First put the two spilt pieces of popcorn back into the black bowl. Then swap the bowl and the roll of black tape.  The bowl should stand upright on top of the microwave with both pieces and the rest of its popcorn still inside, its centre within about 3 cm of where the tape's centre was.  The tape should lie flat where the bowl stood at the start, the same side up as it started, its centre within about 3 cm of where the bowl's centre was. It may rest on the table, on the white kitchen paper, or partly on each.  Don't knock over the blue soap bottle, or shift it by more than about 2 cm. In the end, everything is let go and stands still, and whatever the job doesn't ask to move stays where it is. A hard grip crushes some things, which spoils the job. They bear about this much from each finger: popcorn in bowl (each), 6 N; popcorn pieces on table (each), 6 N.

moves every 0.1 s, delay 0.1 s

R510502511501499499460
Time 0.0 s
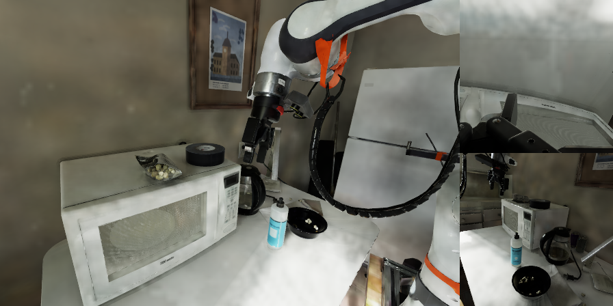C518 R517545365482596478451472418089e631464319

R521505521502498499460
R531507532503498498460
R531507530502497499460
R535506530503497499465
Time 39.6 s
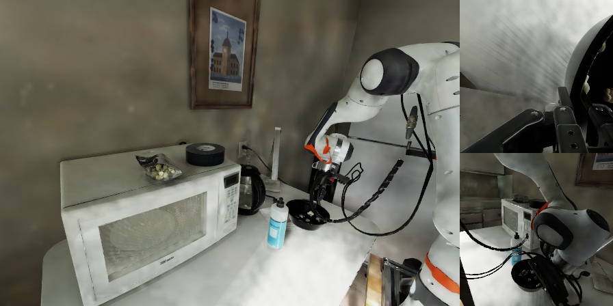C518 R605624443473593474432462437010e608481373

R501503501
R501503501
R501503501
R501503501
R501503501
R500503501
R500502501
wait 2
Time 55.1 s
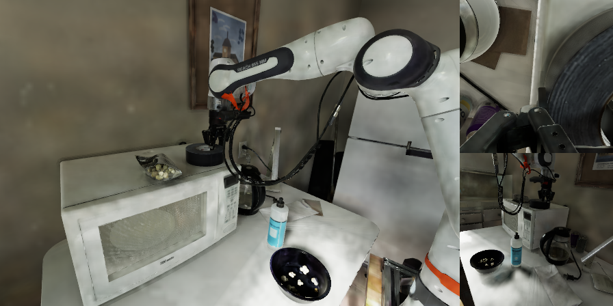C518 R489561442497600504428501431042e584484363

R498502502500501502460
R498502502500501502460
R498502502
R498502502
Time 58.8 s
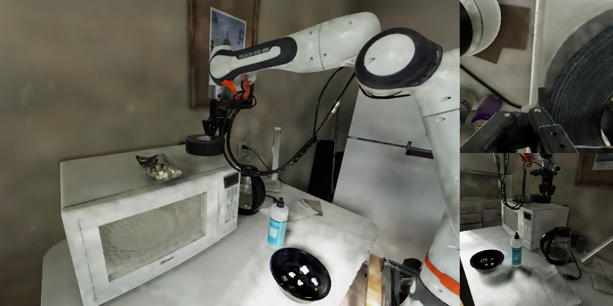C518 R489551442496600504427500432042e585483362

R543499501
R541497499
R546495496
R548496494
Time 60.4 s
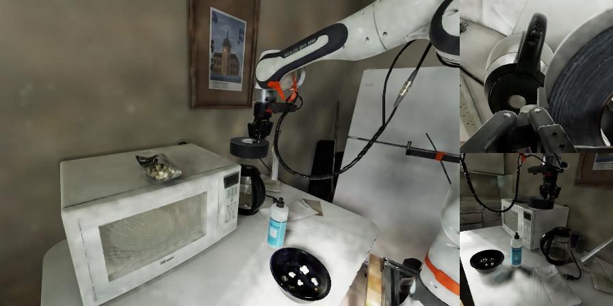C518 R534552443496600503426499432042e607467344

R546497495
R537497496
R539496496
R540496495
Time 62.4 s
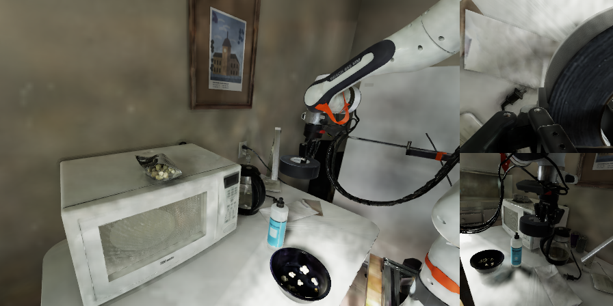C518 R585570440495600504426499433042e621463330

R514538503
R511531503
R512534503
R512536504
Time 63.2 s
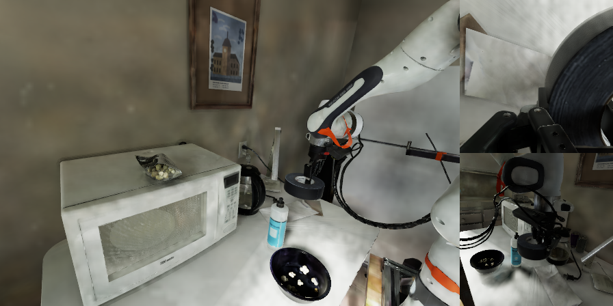C518 R593592439495600504426499433042e619464338

R513540504
R510532503
R510535503
R508537503
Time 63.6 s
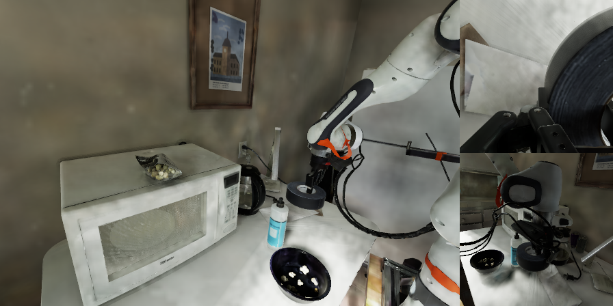C518 R597602439495600504426499433042e616466345

R509542503
R507534503
R506538502
R504540503
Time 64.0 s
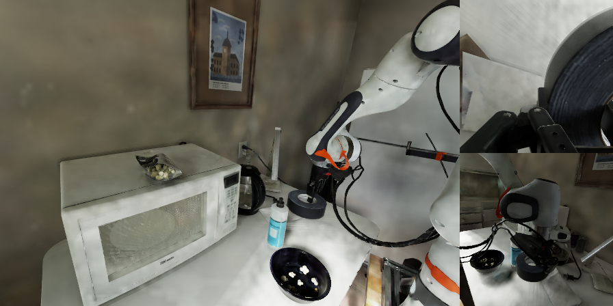C518 R599613439495600505426499433042e614469352

R503542503
R501536502
R499533502
R496528503
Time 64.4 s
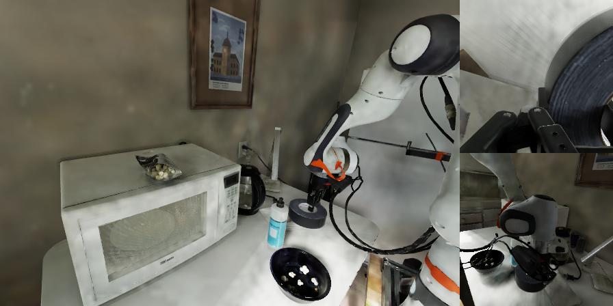C518 R602625439496600505425500433042e611473361

R494524505
R493521506
R493518506
R492515505
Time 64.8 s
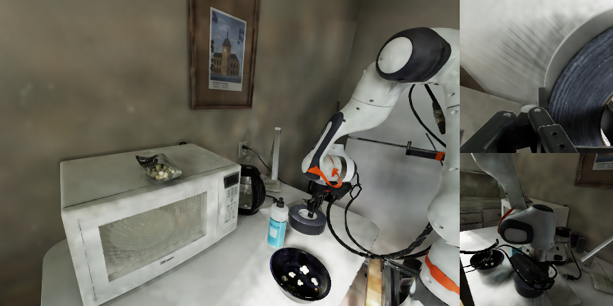C518 R603632439496600505425501433042e609476366

R492513505
R492512504
R492511504
R493512503
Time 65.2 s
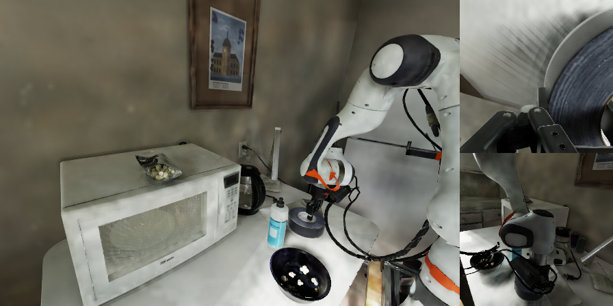C518 R603635439497600505425501433042e608479369

R493509503
R492506503
R492503503
R491502503
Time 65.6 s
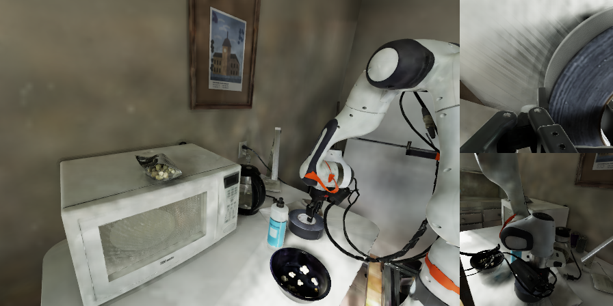C518 R603638439497600505426501433042e608480371

R491501502
R491501502
R493501501
R496501501
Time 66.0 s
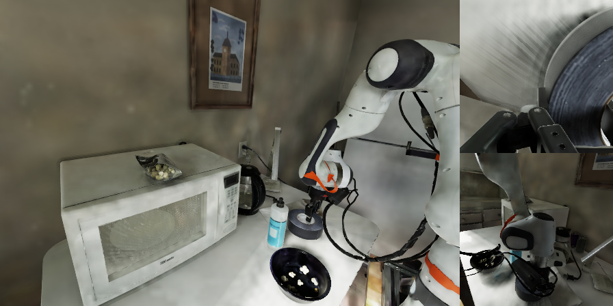C518 R601638440496600505427500432042e608480372

hold
hold
hold
R500500499500500500525
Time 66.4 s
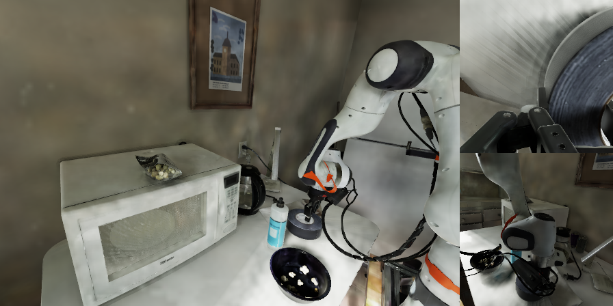C518 R601638440495600505427500432042e609481372

R500500499500500500525
R500500499500500500525
R500500498500500500518
R501502495499500500508
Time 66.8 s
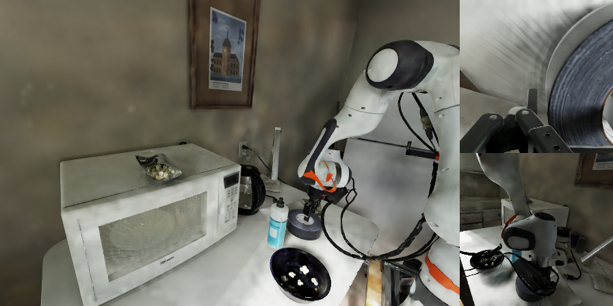C518 R601637441495600506427500432062e609481372

R501502494
R501502494
R501502494
R501502495
R501501497
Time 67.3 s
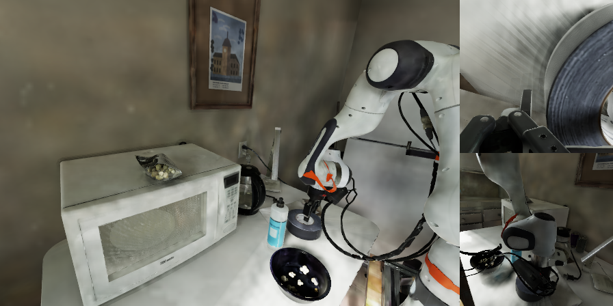C518 R601638441495600505427500432066e609480372

hold
hold
R500477499
R500455499
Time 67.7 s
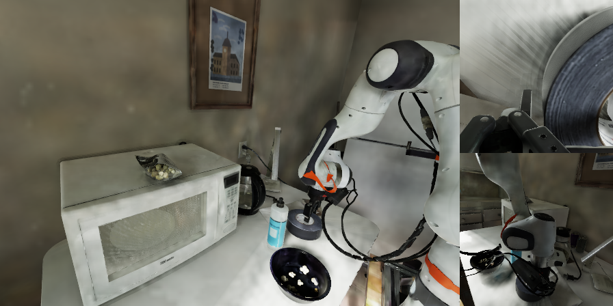C518 R601638440495600505427499432066e609480371

R496442485498500501500
R493436469497500501500
R489452454496501502470
R488469446495501502470
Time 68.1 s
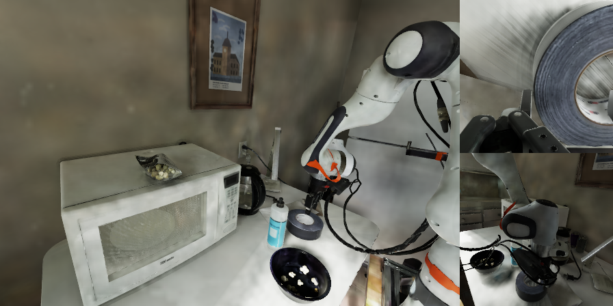C518 R599625437492600502428496431065e611473362

R489485444494501502473
R489494445494502502482
R487497448494503502492
R485497450495502503500
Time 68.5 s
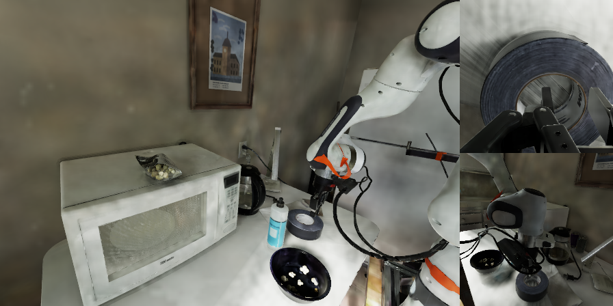C518 R595620422489599495429489430036e614468349

R483496451495502503500
R483495451495502504500
R484494451495501504500
R484494452495501504500
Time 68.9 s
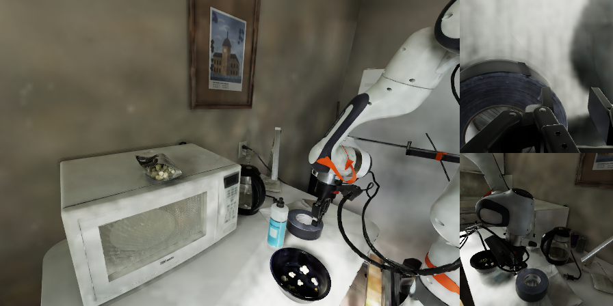C518 R591620407486598488429482432036e615466343

R484494452495500504500
R484495456495500504500
R487495467497500503500
R486499475497500504500
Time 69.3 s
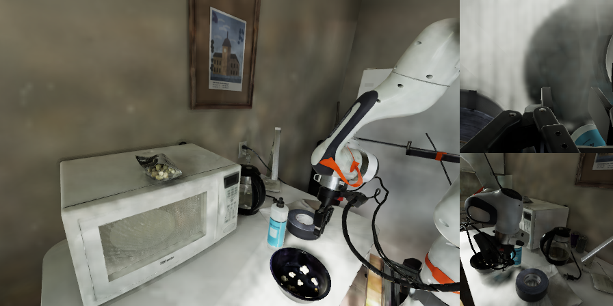C518 R586620393482597482430475434036e616464336

R485501480497501505500
R484503483497501505500
R486504487497500504500
R488504490497500503500
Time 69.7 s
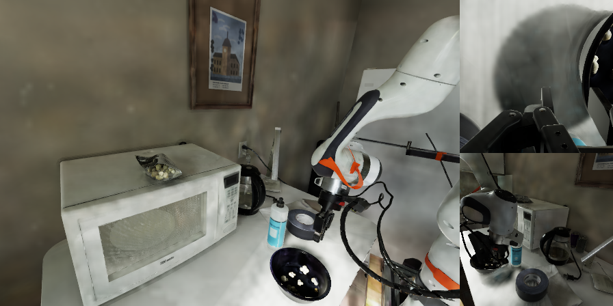C518 R582620386477595479431469435036e617464334

R490505492497500502500
R491505494
R492506494498500501500
R492507495498500501500
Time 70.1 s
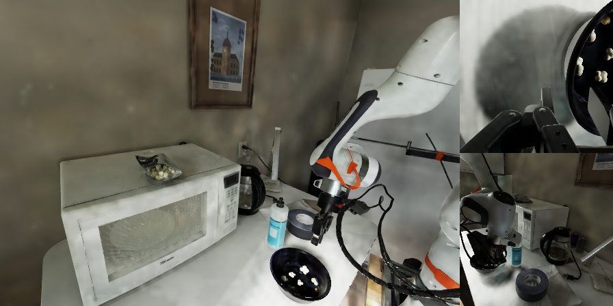C518 R580621383474594476432465436036e616464334

R493507495498500501500
R495506497
R497505499
R497504501
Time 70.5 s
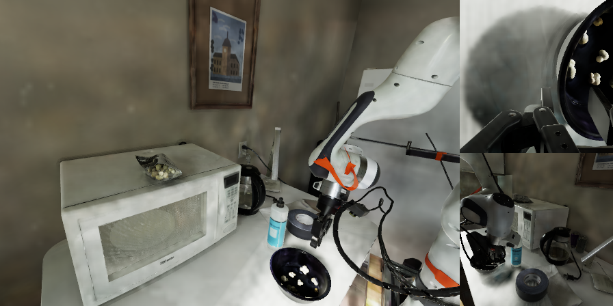C518 R578622381473593475433463436036e616464335

R498504502
R498503502
R498503503
R499503504
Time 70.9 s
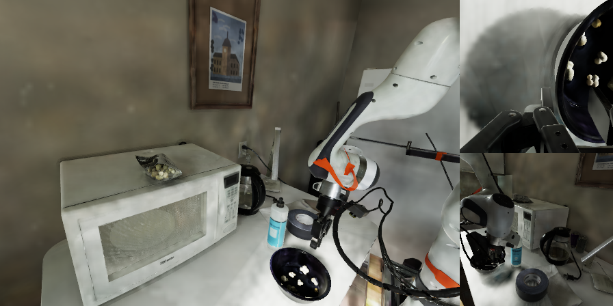C518 R578622380473593474433463436036e615464336

R499502505
R500501505
R500501504
R500500503
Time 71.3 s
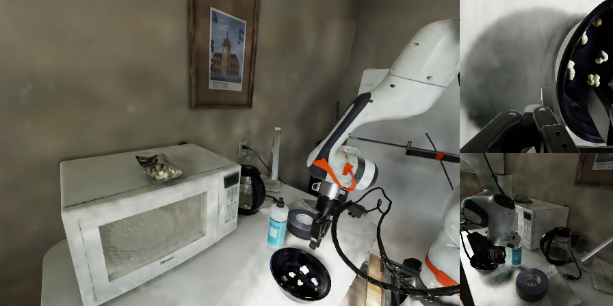C518 R578622381473593474433462436036e615464337

hold
hold
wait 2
R498510496
R495520494
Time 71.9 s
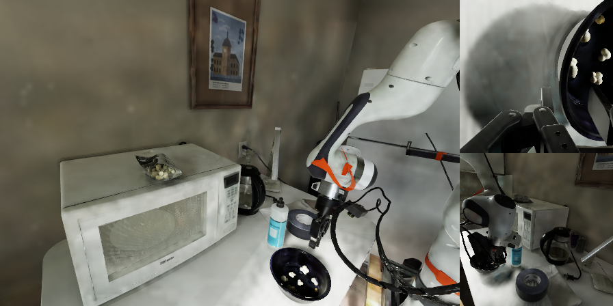C518 R577623382473593475432463436036e614465338

R494530490
R494536489
R494533491
R494527495
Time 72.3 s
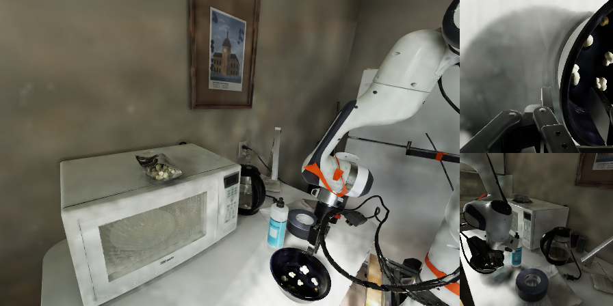C518 R576629379472593476431463438036e609466343

R495519498
R496512500
R497506501
R497502500
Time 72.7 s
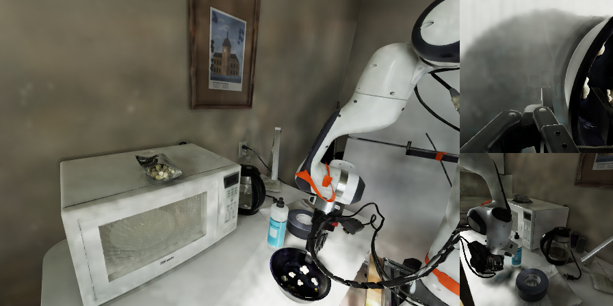C518 R575635378474593475431463438036e604469349

R497500500500498502464
R497500500500498502464
R497500499500498502467
R498500499500499501477
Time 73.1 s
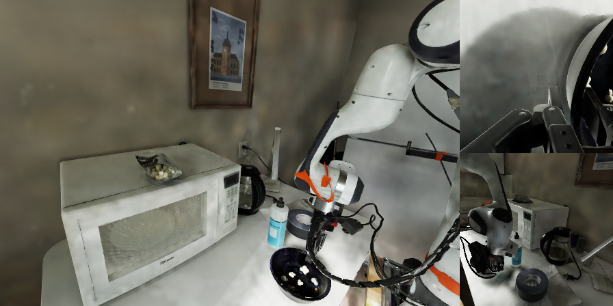C518 R575635378473593475431463437019e603470350

R498500499500499501486
R500500499500500501491
R500500500500500500491
R501500500500500500491
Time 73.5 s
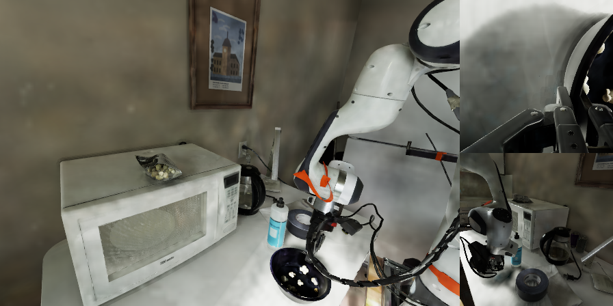C518 R574635378473593475432463436010e603470350

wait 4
R501496500
R501492500
R501484500
R501476500
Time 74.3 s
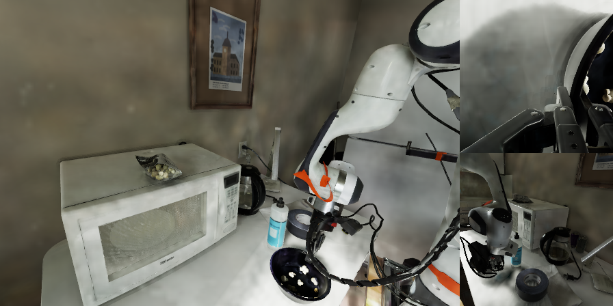C518 R574635378473593475433463436010e603469349

R501468499
R501462496
R502467494
R502475493
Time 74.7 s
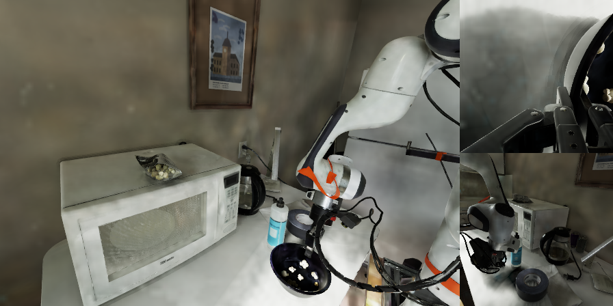C518 R574629380474593475434464435010e607467345

R503483492
R504489492
R504492493
R503493493
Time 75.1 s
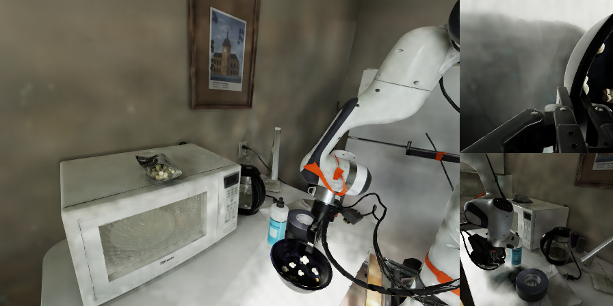C518 R574626380473593475433464435010e611465340

R502493495
R500494497
R499496498
R499498499
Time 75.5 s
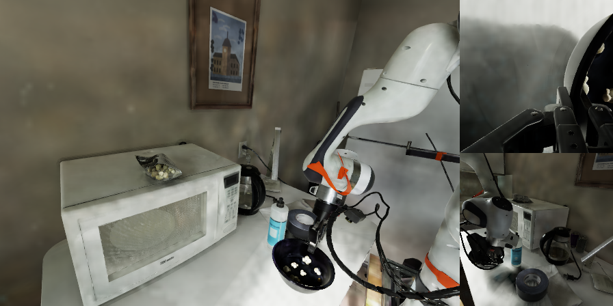C518 R575625378473593475432463436010e612465338

hold
R499502499
R499502500
R499502500
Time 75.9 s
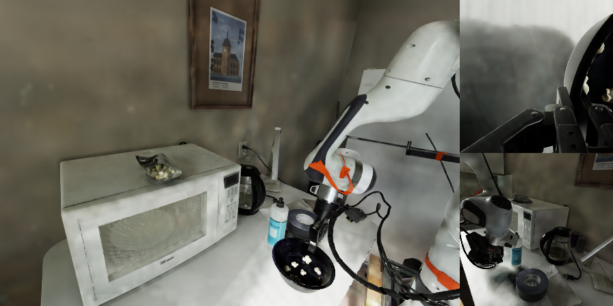C518 R575624378473593475432463436010e613465337

R500502501
R500502501
R500502501
R500502501
R500502501
R499479500
R498455498
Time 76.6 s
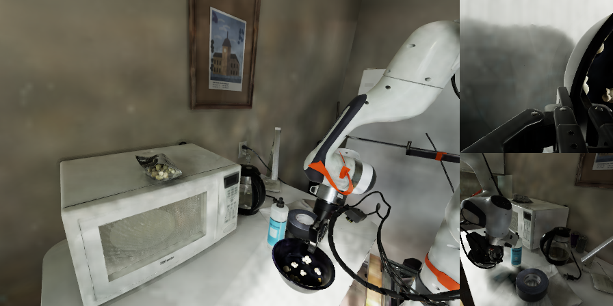C518 R574624378473593474432463436010e614464336

R496432497
R496414497501501502491
R496407498503502503491
R496407499503502502491
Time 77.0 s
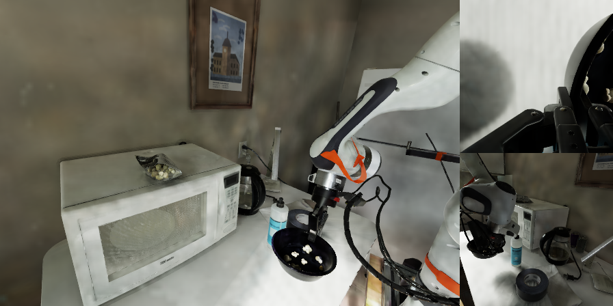C518 R572609377475592471433462437010e623463322

R491412504504502501491
R487416508503501500491
R479422516
R474427522
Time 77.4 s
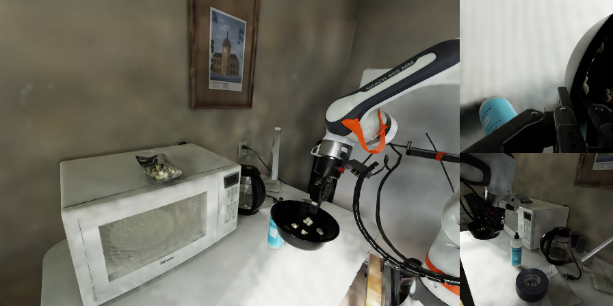C518 R568584378471592473433461437010e635467302

R467434529
R461440534
R455446539
R449452542498499497491
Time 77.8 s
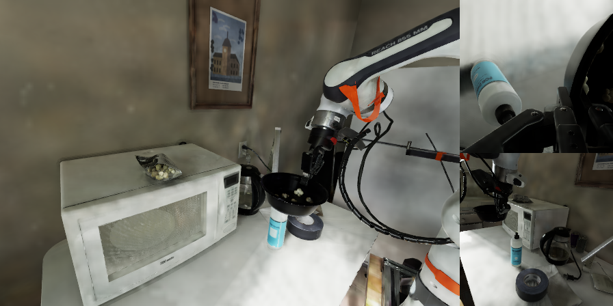C518 R559563386470592476433462437010e635467301

R450463541498499497491
R452473539498498497491
R455479536498498497491
R467486527498498497491
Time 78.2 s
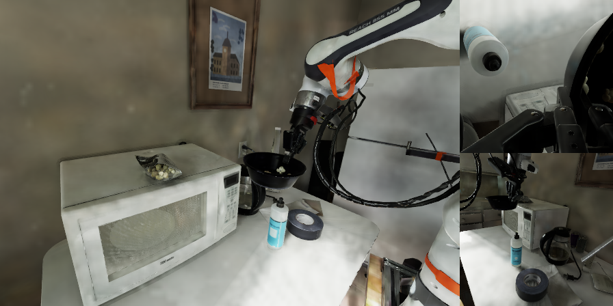C518 R547552397470593477432462437010e628464311

R467488526498498498491
R465490528498498498491
R461489531498498498491
R466492525498498498491
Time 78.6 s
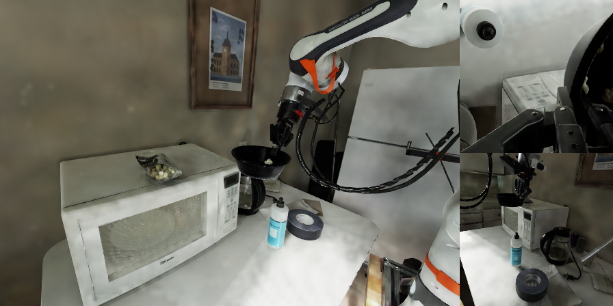C518 R539548405471593476432462437010e622463321

R464495527498498498491
R463497529
R459497532
R466497526
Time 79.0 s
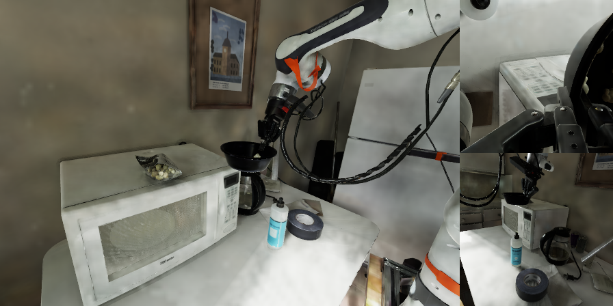C518 R530547412471593476432462437010e616464331

R464498527
R463498529
R459497532
R465497526
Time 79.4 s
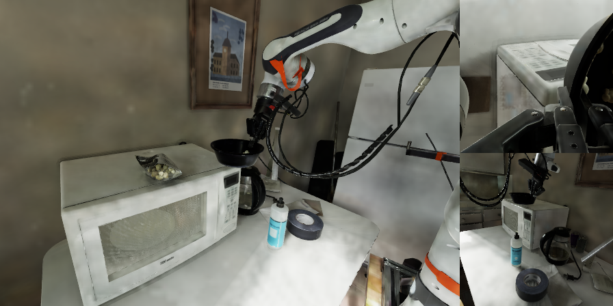C518 R521547420472593476432463437010e609466340

R464498527
R462499529
R458498532
R465498527
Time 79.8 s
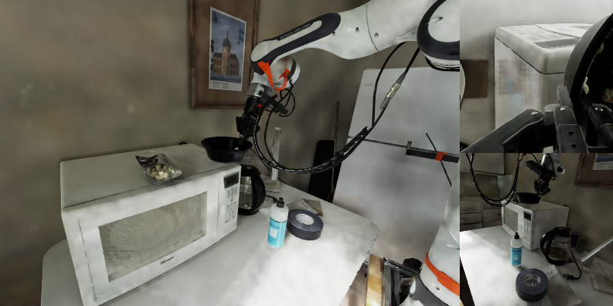C518 R512547428472593475431463437010e603469349

R464499528
R462500530
R461499531
R465499527
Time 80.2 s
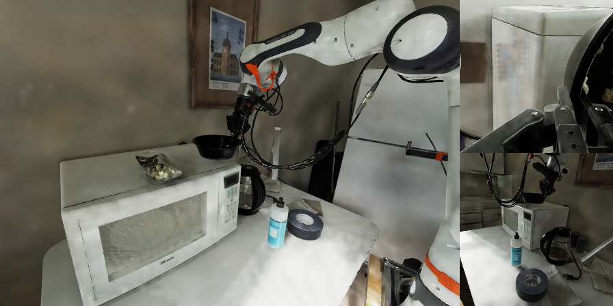C518 R504547436473593475431463437010e596475358

R471507522
R478513517
R483515513
R487514509
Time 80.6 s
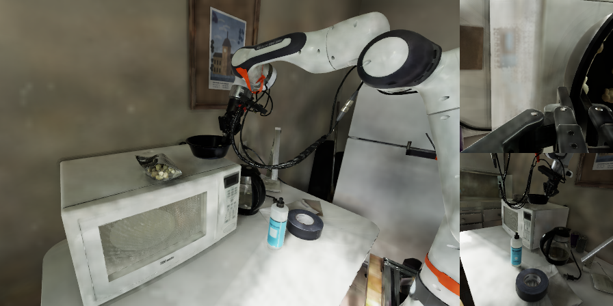C518 R497550442473593475431463437010e590482365

R488511507
R489508506
R490506506
R490506506
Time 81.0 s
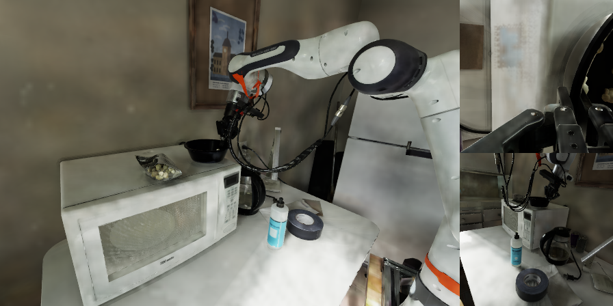C518 R495554444474593474431463437010e588485367

R491506506
R491506506
R491504505
R492502504
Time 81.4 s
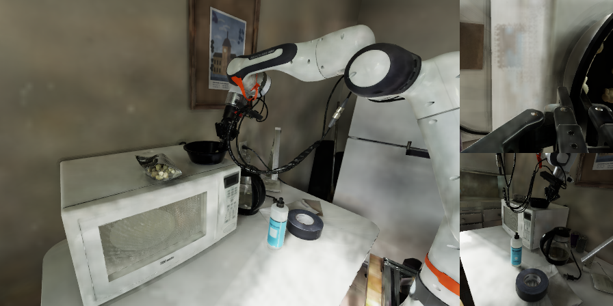C518 R494556444474593474431463437010e587486369

R493500504
R493499504
R493499504
R494500503
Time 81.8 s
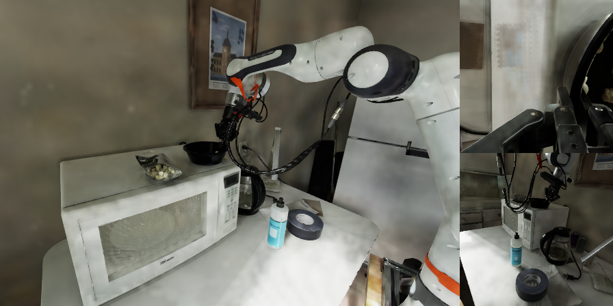C518 R494557445474593474431463437010e586487369

R495500503
R496500503
R499500502
hold
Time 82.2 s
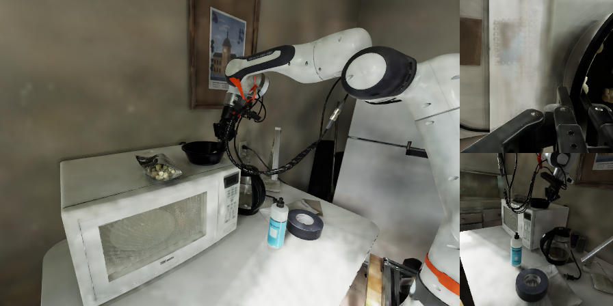C518 R492557445473593474432463437010e586487370

hold
hold
hold
hold
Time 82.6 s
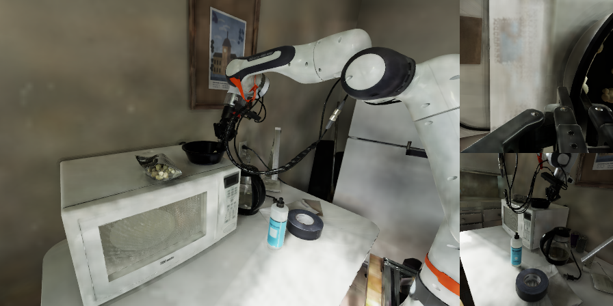C518 R492557446473593474432462437010e586488370

hold
hold
R501500499501500500531
R501500499501500500531
R501500499500500500530
